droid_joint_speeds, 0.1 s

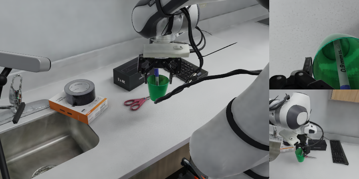R joints -12 -19 -6 -147 -2 129 22, 401 -122 157, 0 1 -100, 61 80 1, 77. Camera -166 416 645, 66 -50 -56, -61 -80 0

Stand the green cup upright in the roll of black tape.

[0.07, 0.10, 0.17, 0.32, 0.07, -0.20, 0.10, 0.54]
